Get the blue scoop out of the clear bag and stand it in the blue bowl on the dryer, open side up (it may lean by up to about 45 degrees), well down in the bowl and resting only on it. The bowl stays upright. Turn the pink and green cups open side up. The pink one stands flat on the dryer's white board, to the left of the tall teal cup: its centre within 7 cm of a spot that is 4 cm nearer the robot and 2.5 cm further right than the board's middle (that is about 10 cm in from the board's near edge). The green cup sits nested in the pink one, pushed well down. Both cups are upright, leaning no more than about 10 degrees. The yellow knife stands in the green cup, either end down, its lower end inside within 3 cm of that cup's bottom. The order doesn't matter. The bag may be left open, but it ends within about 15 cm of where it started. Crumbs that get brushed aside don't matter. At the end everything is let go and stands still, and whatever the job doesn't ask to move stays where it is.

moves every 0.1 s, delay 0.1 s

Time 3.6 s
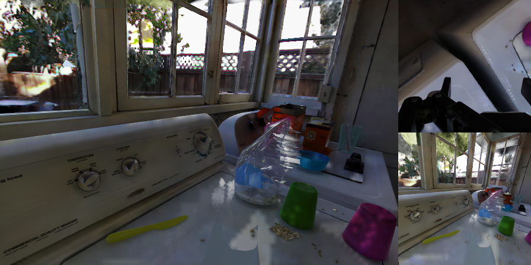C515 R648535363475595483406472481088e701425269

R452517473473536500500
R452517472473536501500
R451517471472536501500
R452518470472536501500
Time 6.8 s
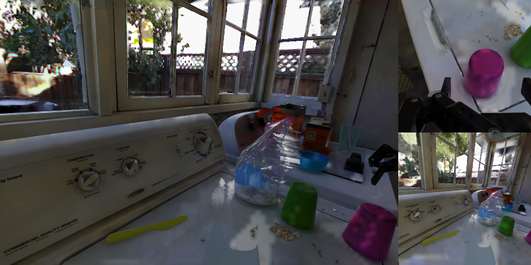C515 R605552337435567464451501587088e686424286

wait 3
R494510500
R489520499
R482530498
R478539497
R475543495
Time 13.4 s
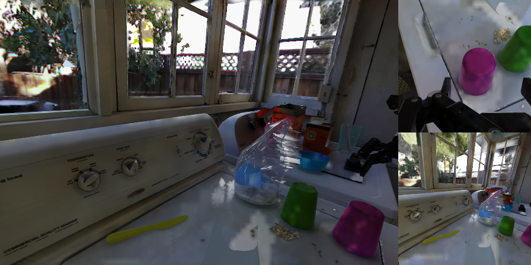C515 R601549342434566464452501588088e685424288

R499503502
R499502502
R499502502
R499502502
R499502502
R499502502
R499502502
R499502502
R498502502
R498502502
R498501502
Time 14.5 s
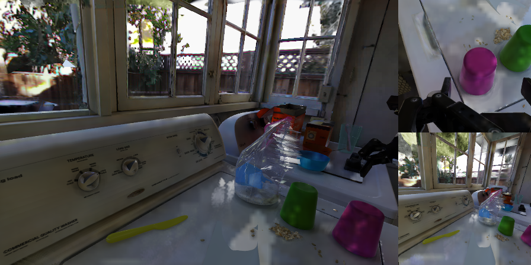C515 R601550342434566464452501588088e685424288

R499500502
hold
hold
hold
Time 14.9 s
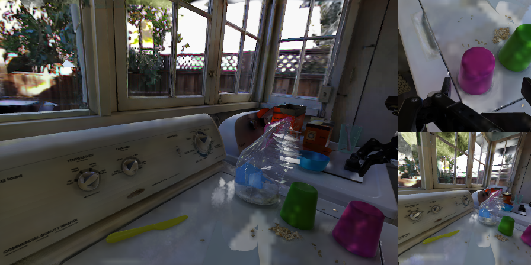C515 R600550342435566464453501588088e684424289

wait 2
R494510496
R489521492
R482532488501499500500
R477540487
R474543487
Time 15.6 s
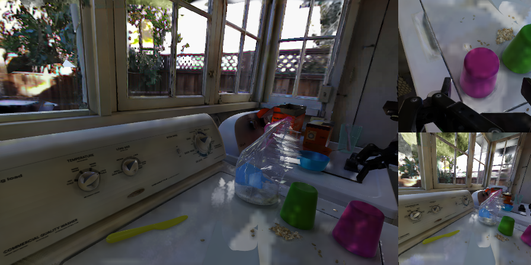C515 R599552341434566463452502588088e682425291

R473542489
R473537490
R473534492
R478527494503501499500
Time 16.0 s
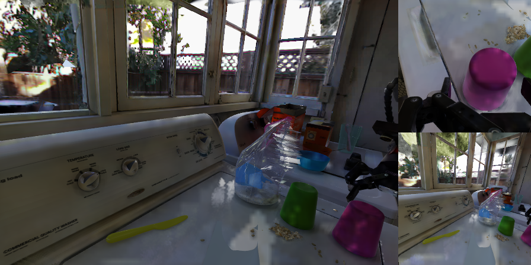C515 R592564335435566462451502587088e672427297

R482522496503501499500
R488514499503501500500
R493509501503501500500
R496505503503502500460
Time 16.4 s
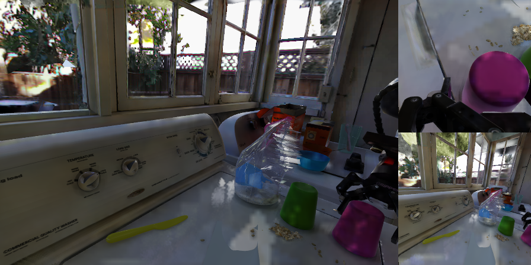C515 R587570333436566461450502587088e667430301

R497503502503502500460
R497503502503502500460
R498503501502502500460
R498503500502501499460
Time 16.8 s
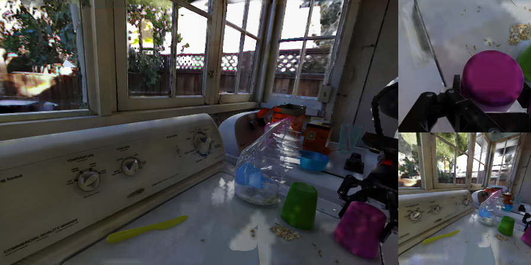C515 R586570334435566463451501587066e666430301

R500503499501500499460
R501503499501500499460
R502503499501500499460
R502503499
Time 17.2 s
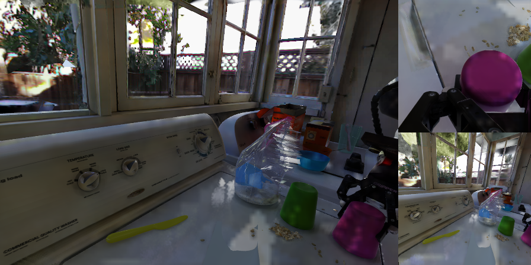C515 R586570334435566463451500587064e666430301

R502503499
R502503499
R502503499
R502490499
R502478499
R502457499
R503438497
R498427500501503503490
R494425502503506507490
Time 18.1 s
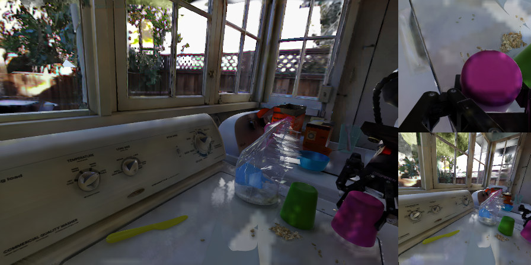C515 R584562336435567465451498587064e670428297

R488442504504509511490
R483462507506511514490
R482479507506511514490
R483490507506509513490
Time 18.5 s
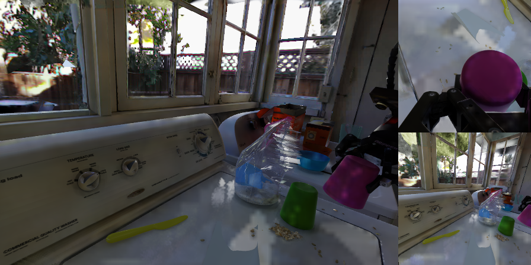C515 R578545340424560475460488591064e679425289

R488495506505507510490
R491496506504505507490
R495498503502503504490
R498498501
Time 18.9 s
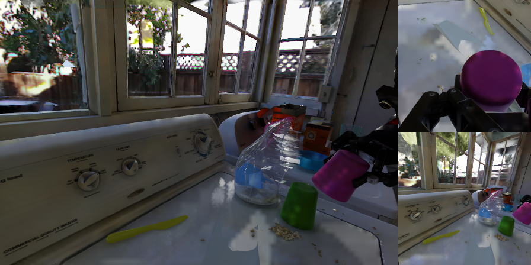C515 R574544343417553484469479593064e679425289

R499498499
R500498499
R500498499
R500498499
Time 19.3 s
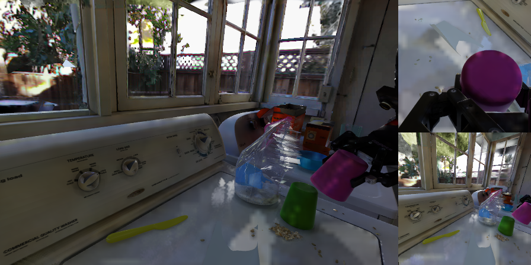C515 R574544343416552485470478593064e678425289

R500498499
R500498499
R500498499
R500498499
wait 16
R495505504
R490509508
R485513512
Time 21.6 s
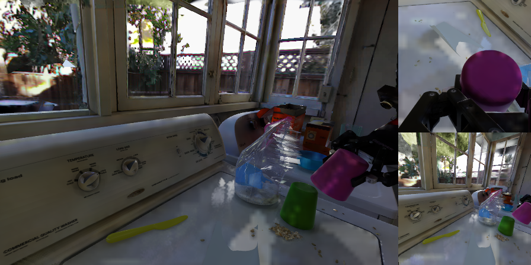C515 R573543343416552485471478593064e678425289

R480517516
R476519518
R474520519
R474520518499498499490
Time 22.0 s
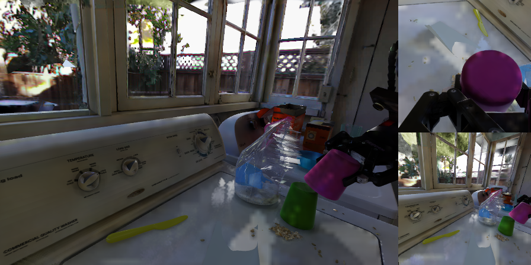C515 R570545345415551486471478593064e675426291

R474519517499498498490
R479523514495499493490
R483527510492499488490
R487533508490499484490
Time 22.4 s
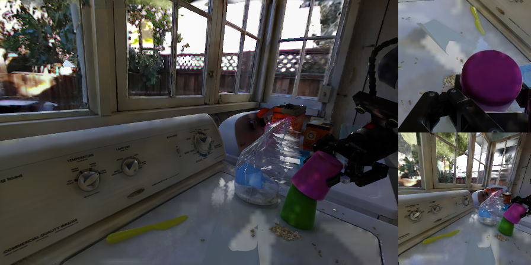C515 R566548348416553485470480593064e670428296

R489535508489499482490
R490537508491499483490
R491539508492500485490
R492538507494500489490
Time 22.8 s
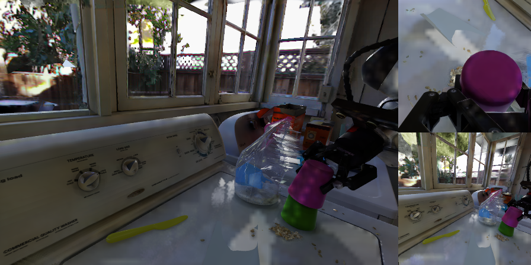C515 R564554349424561479468493594064e665430299

R493536506496500491490
R494534506497500493490
R495532506498499494490
R495534505499499495490
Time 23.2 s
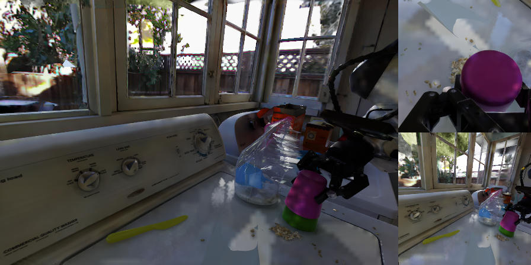C515 R563560349427564477468498595064e660432302

R496538505499499496490
R496537505500499497490
R496536505
R498535504501499497490
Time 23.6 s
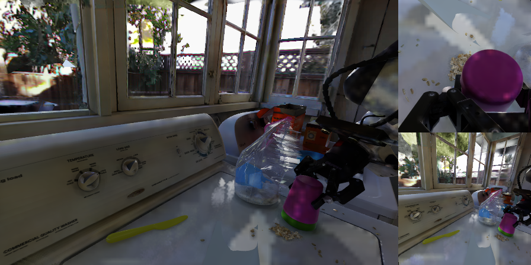C515 R563564350428565476468500595064e658434304

R498535503500499496490
R499534503500498496490
R499534503501498496490
R499534503501498496490
R499534503501498496490
R499534503501498496490
R499534503501498496490
R500523502501498496490
R500511501501498496490
R500501498502497493490
R500491495503496490490
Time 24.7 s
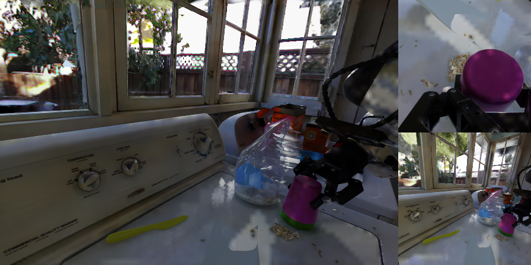C515 R562564350427565476468499595064e657434304

R500489490507495480490
R498488485510493473490
R496489482513492468490
R494492480515492467490
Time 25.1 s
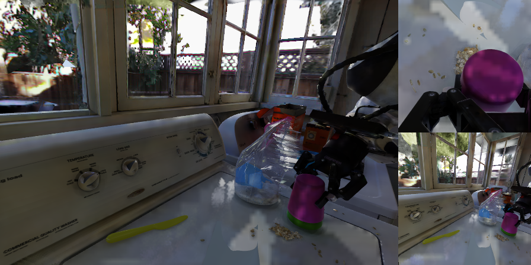C515 R563562347443579476461500592064e659432300

R495498482517493467490
R497503486518493467490
R499507490519494467490
R499510491519493467490
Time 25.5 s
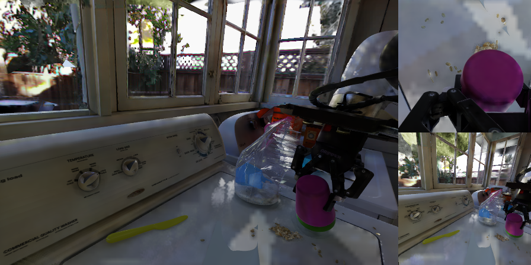C515 R562560339474596487452499587064e659431294

R499513493520493467490
R497517495521493466490
R495522497523493467490
R492525498525493467490
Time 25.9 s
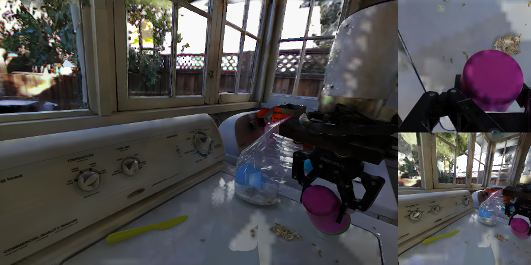C515 R564561332506600504443500582064e653432290

R491528499526493469490
R490530501526493470490
R489530503524493474490
R488529505523493477490
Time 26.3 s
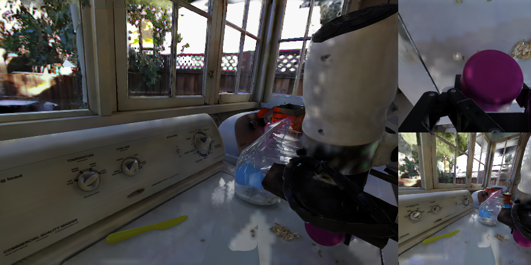C515 R564566326533591526437501577064e640440285

R489524507520494481490
R489520509518495483490
R490515510514496487490
R490511511512497490490
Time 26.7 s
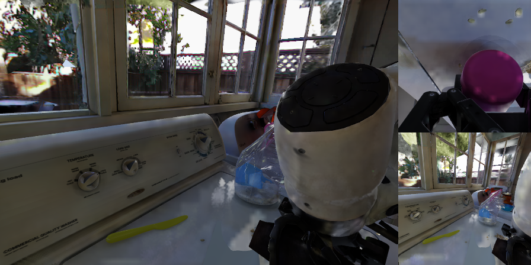C515 R564572324546579540433502574064e629448280

R491509511509498494490
R492508512507499496490
R493508511506499498524
R494507511505499498525
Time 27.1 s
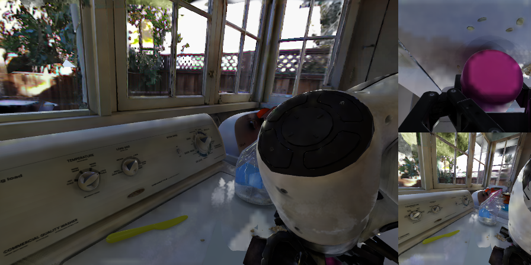C515 R563573324550574545432502573064e625453278

R494507510505499498525
R496507508504499498518
R497505505503499498510
R498501502
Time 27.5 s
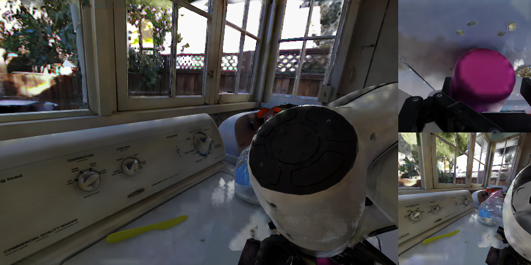C515 R562575327551571548431500572088e623455278

R499498500
R500496499
R501496499
R502498499
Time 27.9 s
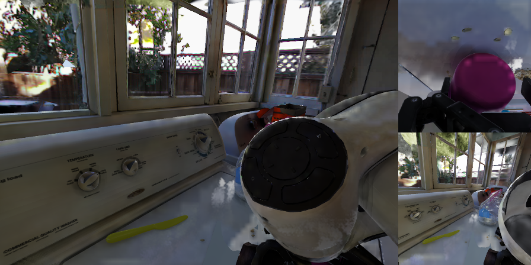C515 R561575327551570549431500572088e622457277

R503498499
R503499499
R503499499
R500489497495500505500
R498479494491500509500
R498470494482500518500
R501466494473500525500
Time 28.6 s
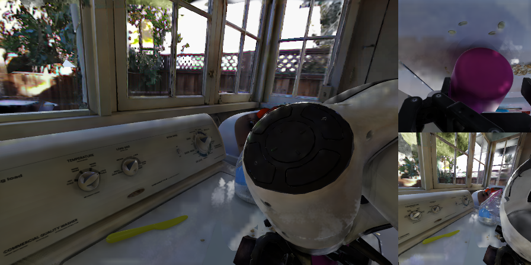C515 R559573327549573548431498572088e625454278

R508469498467499531500
R516473501464499534500
R521480500463499535500
R522486498464499535500
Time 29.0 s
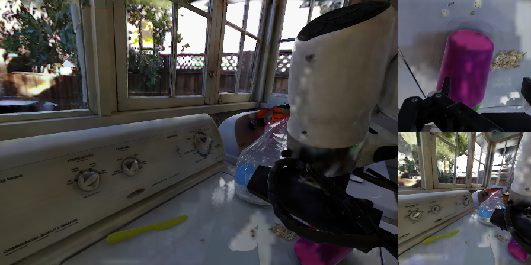C515 R558565329525594524432500573088e640440285

R519493497466498536500
R516498499468499536500
R513502501471499534500
R511504504474500532500
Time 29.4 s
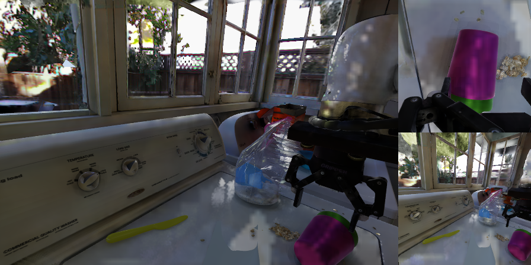C515 R563563329491599486431504572088e655432292

R507504506478500529500
R505503508481500526500
R503502506484500521500
R500502505486500518500
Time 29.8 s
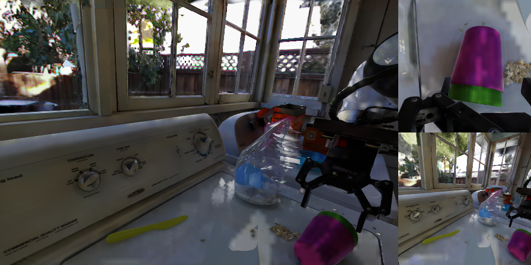C515 R566565330465586463430502572088e658431296

R497503504490500513500
R496504504493501510500
R494503503496501507500
R493502503497501505500
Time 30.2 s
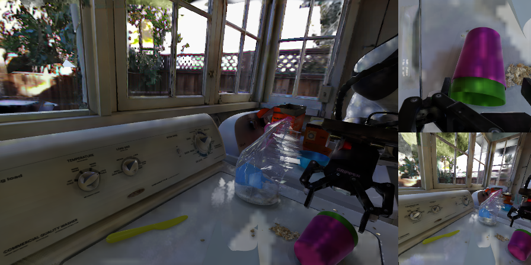C515 R568565330455577455430501571088e658432300

R494501504498501503500
R494501505499501502500
R494501506499502502500
R495501506
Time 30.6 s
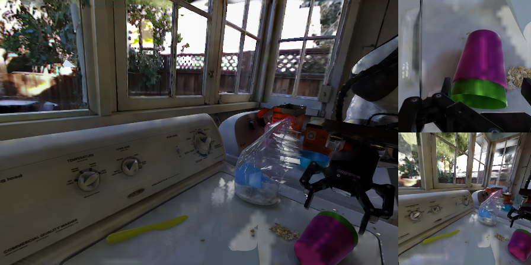C515 R567565330454575454430501571088e658433300

R497502505
R498502503
hold
hold
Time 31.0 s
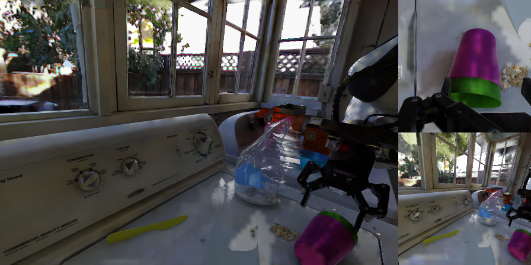C515 R566565331452575454431500572088e657433301

hold
hold
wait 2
R500504494500504500500
R500508488500507500500
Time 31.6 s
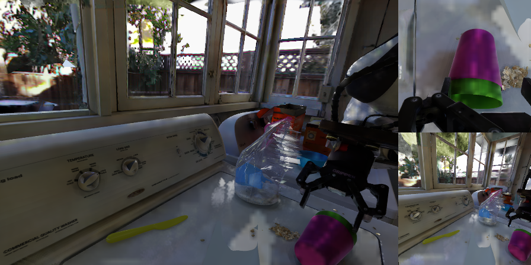C515 R566565331452574454431500572088e657433302

R500514485501508500500
R502520484502508499500
R502523487502505498500
R501524491503503498500
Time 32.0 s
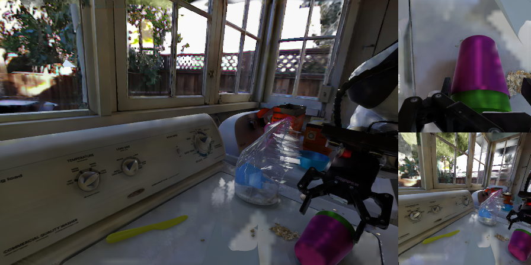C515 R564568327447572456436501577088e656434301

R501521496503502498500
R500518499503501498500
R501513501503501498500
R500508502503501499500
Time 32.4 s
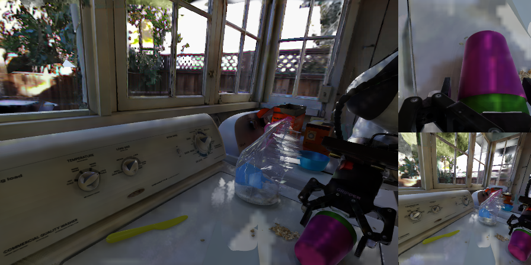C515 R564573325447573456438501578088e654435302

R499505503503501499500
R500504503503500499500
R500504502503500499460
R500504502503500499460
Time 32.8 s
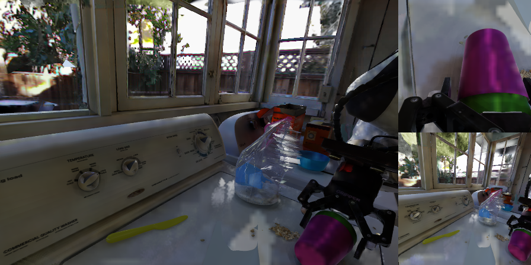C515 R564574325447573457438501578087e653435302

R500504501503500499460
R500503501502500499460
R501503500501500499460
R502502500500500499460
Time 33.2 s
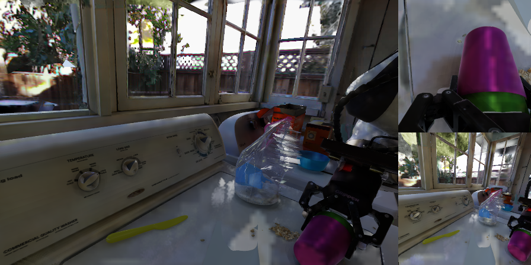C515 R563574325447574458438500578073e653435302

R502502500500500499460
R502502500
R502502500
R502502500
R502502500
R505489502503500495490
R508476504506500491490
R518453513513500484490
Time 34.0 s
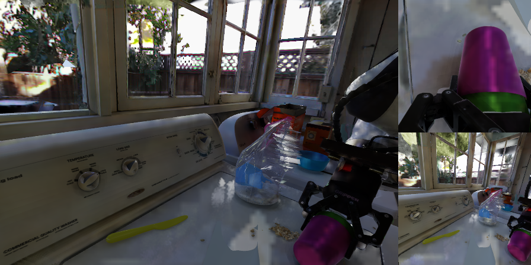C515 R563574326449576459437500578073e654435301

R524431518517500480490
R521434513513501485490
R534433523514501486490
R551441535516499483490
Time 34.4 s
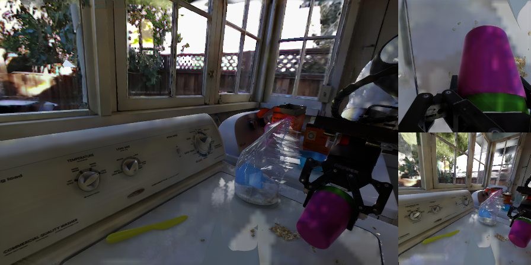C515 R566562332465589471435499576073e661430295

R566452551518497481490
R573458558517496481490
R577464563516496481490
R578467565516495480490
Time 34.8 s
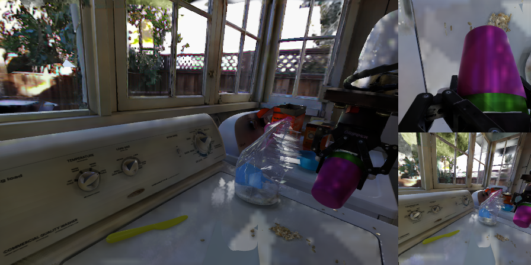C515 R581549348482598489431495572073e673426291

R575469566517495480490
R572468567517495481490
R571469568517494482490
R571470569517494483490
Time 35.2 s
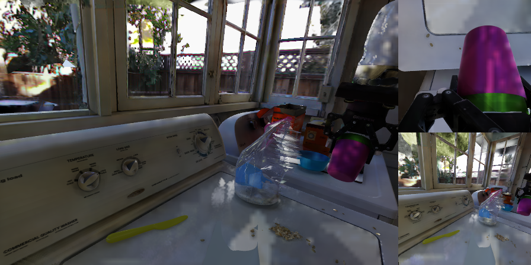C515 R600543369500600507425495566073e678425290

R571472571516493484490
R571474571516492485490
R570476573515491486490
R568478576515489487490
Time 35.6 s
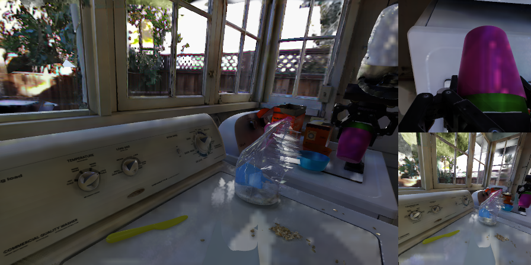C515 R619537390513596525419496559073e681425291

R566481578514488489490
R564485580514487489490
R563489582513486490490
R562492583512485491490
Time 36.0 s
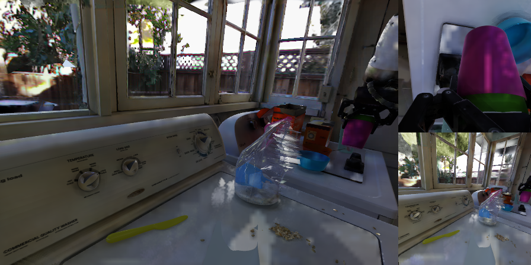C515 R637533412518589541413495549073e682425294

R561494584512485491490
R561494586512485491490
R560495586512485491490
R559495587511484491490
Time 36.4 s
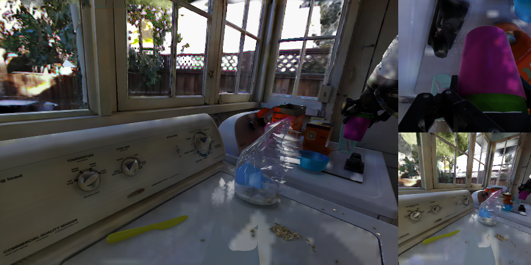C515 R654532435515583554406495535073e680428303

R555502585510486492490
R550509583509488492490
R539520574507491494490
R528528567505493495490
